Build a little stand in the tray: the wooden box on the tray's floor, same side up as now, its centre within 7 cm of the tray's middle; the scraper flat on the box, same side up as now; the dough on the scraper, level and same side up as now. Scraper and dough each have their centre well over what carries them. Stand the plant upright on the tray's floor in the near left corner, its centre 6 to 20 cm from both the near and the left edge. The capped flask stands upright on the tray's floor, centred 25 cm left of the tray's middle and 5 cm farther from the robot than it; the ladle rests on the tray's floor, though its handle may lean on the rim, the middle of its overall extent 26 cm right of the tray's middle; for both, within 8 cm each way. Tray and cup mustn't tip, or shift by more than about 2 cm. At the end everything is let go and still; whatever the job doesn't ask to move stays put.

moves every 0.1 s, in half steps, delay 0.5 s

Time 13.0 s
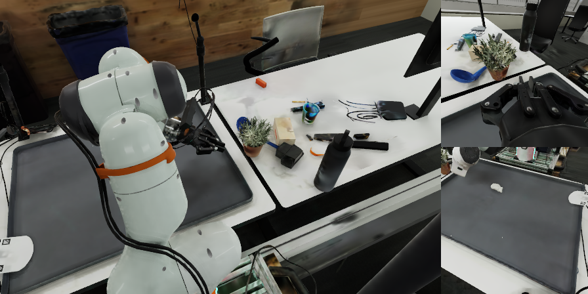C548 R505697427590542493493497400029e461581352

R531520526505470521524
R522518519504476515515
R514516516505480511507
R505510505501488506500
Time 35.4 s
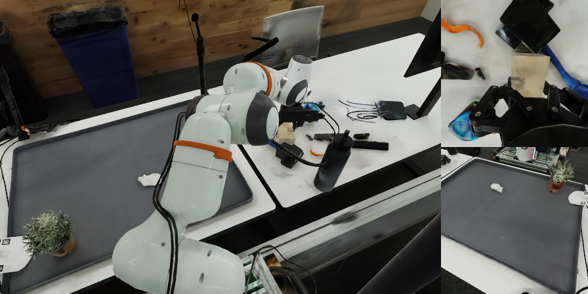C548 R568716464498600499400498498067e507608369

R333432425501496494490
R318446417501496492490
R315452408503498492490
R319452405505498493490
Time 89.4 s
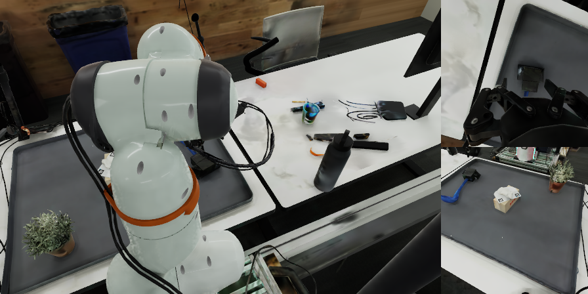C548 R501690421517598491428506430087e481562327

R679476476473458460500
R677476476473456460500
R671478477473458462500
R662480480473460464500
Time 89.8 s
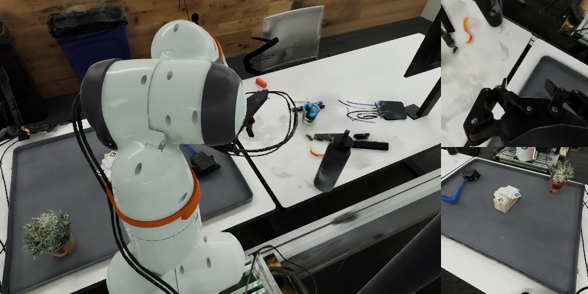C548 R531684415542589483445511417087e484562326

R639488489478464469500
R619492498481468473500
R584502505486474482500
R557508510491480489500
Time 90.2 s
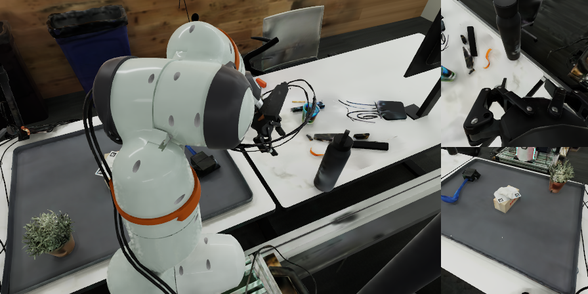C548 R560677409565574482465508407087e487563327

R524512513495486495500
R500512512496492501500
R492514515499494504500
R492514517499494504500
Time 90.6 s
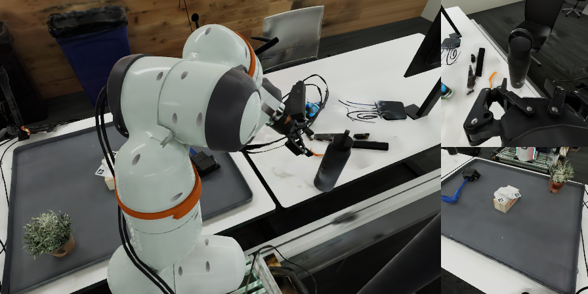C548 R581672405579559485479502402087e489563328

R492514517499494504500
R492514517499494504500
R492514517499494504500
R492514517499494504500
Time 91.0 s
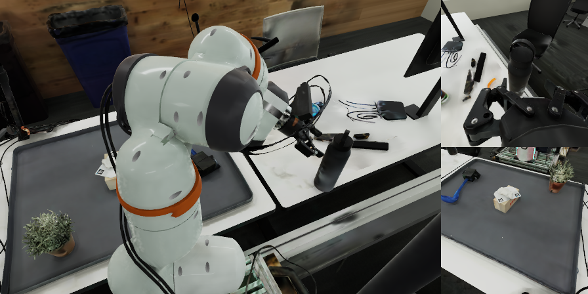C548 R585671404581556485482500402087e490564329

R492514515500494502500
R492512511
R495508507
R499504504
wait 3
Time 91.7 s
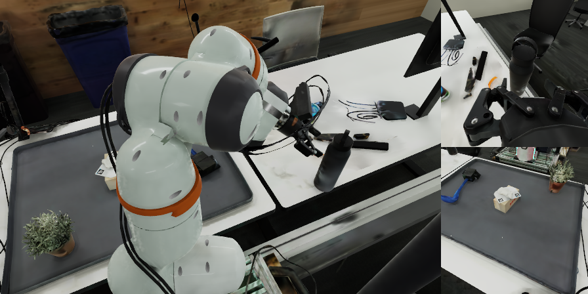C548 R584673405581557487484500401087e490564329

hold
R520508505
R537516509504500499500
R548526507
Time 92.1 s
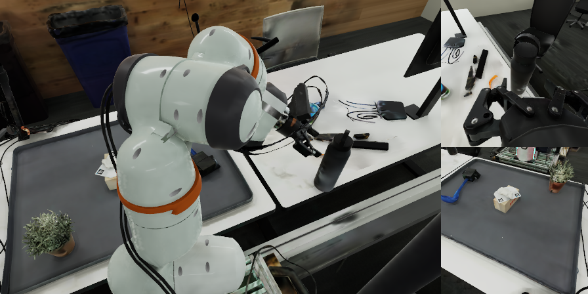C548 R584673406581557487485500401087e490564330

R553530499
R551534495
R549534495
R547532496
R547532496
R547530496
R549532497
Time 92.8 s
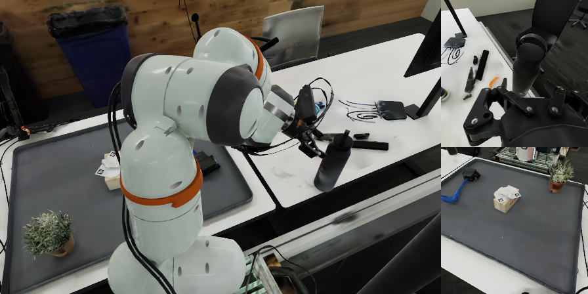C548 R590677406581558488486500401087e491566334

R545528496
R541526496
R527516498
R514508498
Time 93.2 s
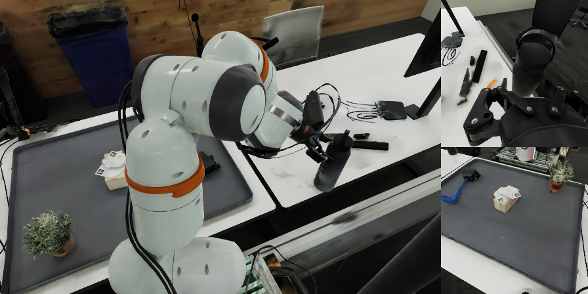C548 R596681405581558488486500401087e493569339

R503502496502502498500
R495498493502504500500
R495496493502504500460
R495496493502504500460
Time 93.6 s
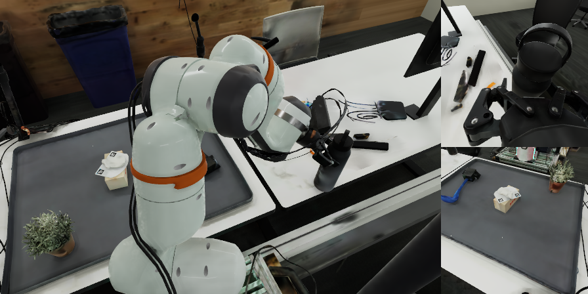C548 R601685404581558488486499401087e495572342

R495496493502504500460
R495496493502504500460
R495496493502504500460
R495496493502504500460
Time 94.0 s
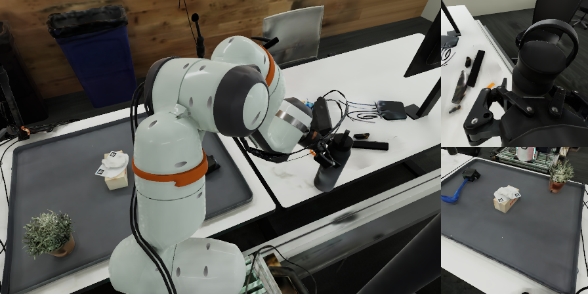C548 R602686404581557488486499401084e495572343

R495496493
R495496493
R495496493
R495496493
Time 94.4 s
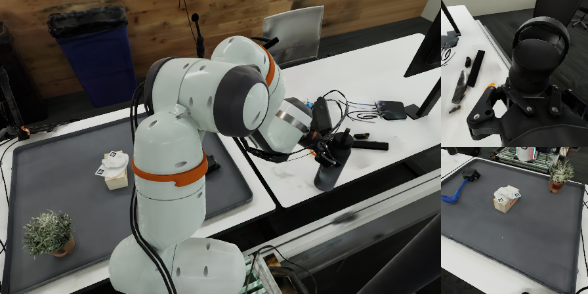C548 R602686404581557488486499401075e495572343

R491480489
R486464484498502502490
R490436486
R493414491
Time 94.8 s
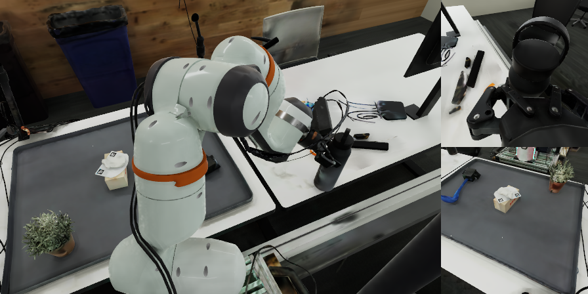C548 R602686404581558487484500401075e495572343

R502390500
R507378505
R506384503
R506392503
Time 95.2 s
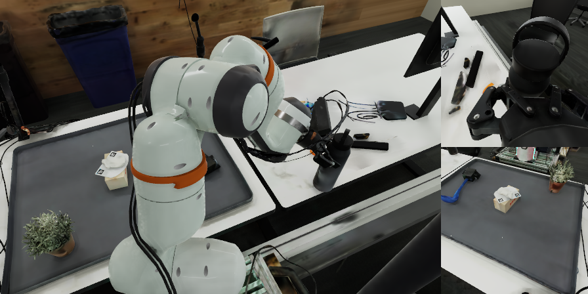C548 R600684403580558486482500402075e495570340

R506414503496496499490
R506434503496496499490
R507460507496494499490
R511478510496494497490
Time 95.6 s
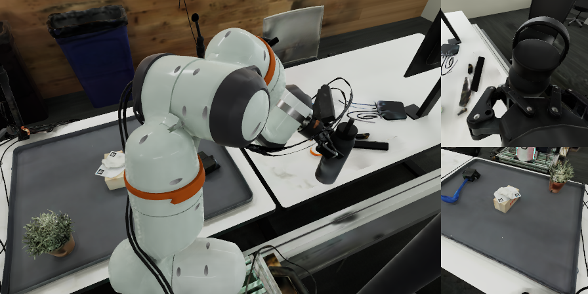C548 R600669403580558485481501402075e494566332

R511488510496494497490
R511490510496494497490
R511490510496494497490
R511488510496494497490
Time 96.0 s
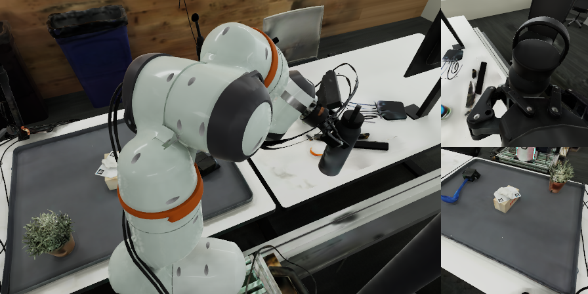C548 R600659402580559486482502402075e493563326

R511488510496494497490
R511488510496494497490
R511488510496494497490
R511488510498496498490
R511490510
R509492507
R507498505
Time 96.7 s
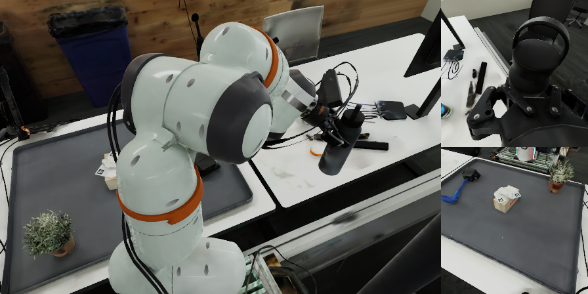C548 R600659402580559486482501402075e493563325

R506502501
R504504501
R504504501
R502504500
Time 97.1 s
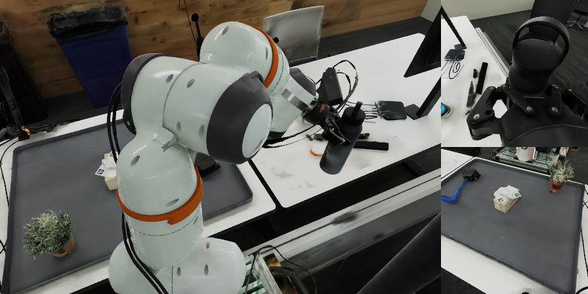C548 R601658403580558487484500401075e493563325

R502504502
hold
hold
hold
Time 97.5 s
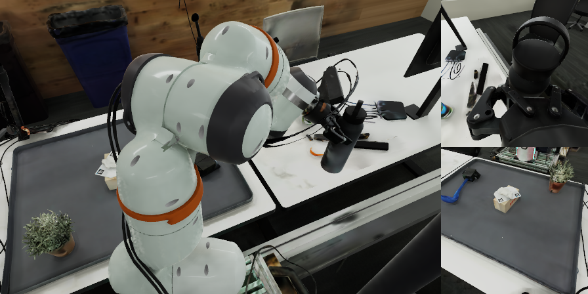C548 R601657403581558487484500401075e493563325

hold
hold
hold
hold
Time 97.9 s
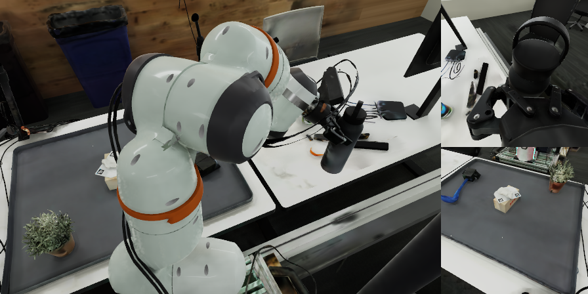C548 R601658403581558487484500401075e493563325

R480500501500496500490
R461498505500492500490
R426496512500486500490
R391494515502480500490
R348490516502474500490
R319484512504470501490
R299480507504468501490
R292476502504466501490
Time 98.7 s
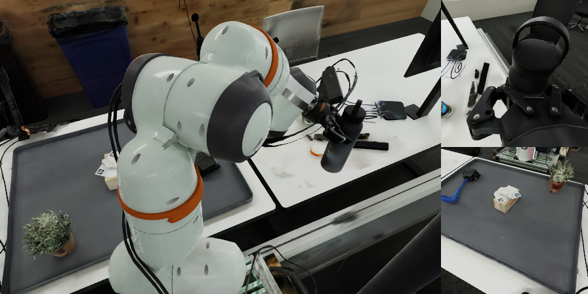C548 R600658405581557489487499401075e492562324

R292476500504466501490
R296476498502466500490
R301478497502466498490
R304478499502466498490
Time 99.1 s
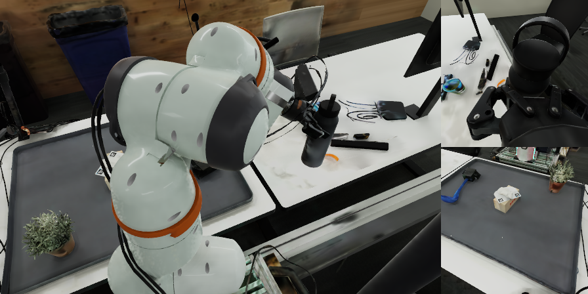C548 R578658413582557502504499400075e490560316

R305482498502466498490
R307484496502468498490
R308486490502468500490
R308486488502468500490
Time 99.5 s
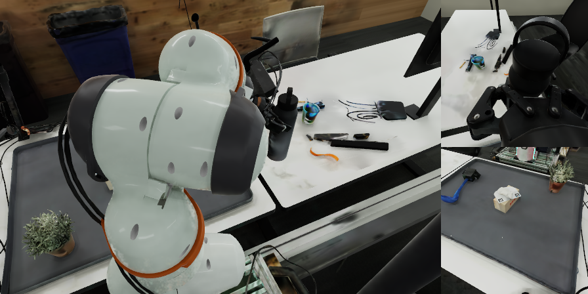C548 R547655418579558519524499403075e488558305

R310488484502468500490
R313488480500468500490
R315490477500468500490
R318490475500468500490
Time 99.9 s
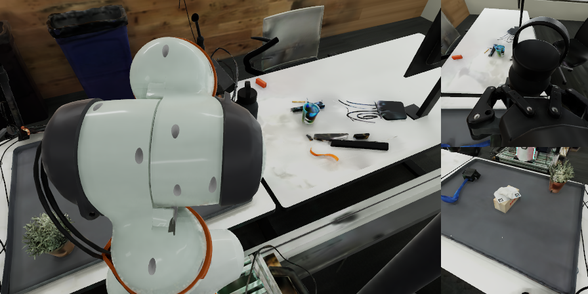C548 R517653423574557536544499410075e486557298

R318490471500468498490
R318490471500468498490
R318490471500466498490
R318492473500466498490
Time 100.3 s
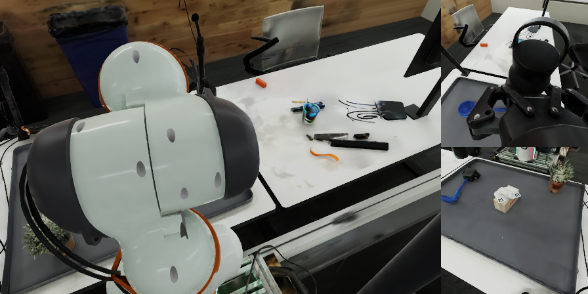C548 R486651425564558550561501421075e485557296

R316496473498468498490
R314500473498468498490
R312504470496466497490
R311506468496466497490
